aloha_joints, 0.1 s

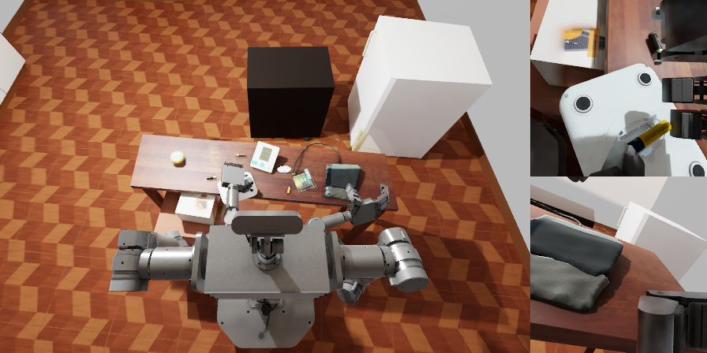R joints -111 104 -141 105 51 117 128, 361 -437 116, 94 -2 -35, 12 95 27, 123, tips -60 -29 152, -103 -170 146, -78 -189 142, -6 -90 64. L joints -97 -99 -35 91 -114 64 -47, 429 145 64, -15 9 -99, 89 45 -9, 33, tips -57 87 124, -63 132 123, -35 144 124, -11 105 32. Camera -151 7 1247, 46 -1 -89, -1 -100 0
[-1.698, -1.734, -0.619, 1.591, -1.994, 1.120, -0.819, 0.26, -0.057, 0.087, 0.124, -0.063, 0.132, 0.123, -0.035, 0.144, 0.124, -0.011, 0.105, 0.032, -1.931, 1.816, -2.466, 1.826, 0.898, 2.035, 2.228, 0.99, -0.060, -0.029, 0.152, -0.103, -0.170, 0.146, -0.078, -0.189, 0.142, -0.006, -0.090, 0.064]

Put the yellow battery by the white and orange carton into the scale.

[-1.695, -1.725, -0.613, 1.575, -1.982, 1.116, -0.851, 0.25, -0.057, 0.086, 0.125, -0.063, 0.132, 0.123, -0.035, 0.144, 0.124, -0.011, 0.105, 0.032, -1.931, 1.816, -2.466, 1.826, 0.898, 2.035, 2.228, 0.99, -0.060, -0.028, 0.152, -0.103, -0.170, 0.146, -0.078, -0.189, 0.142, -0.006, -0.090, 0.064]
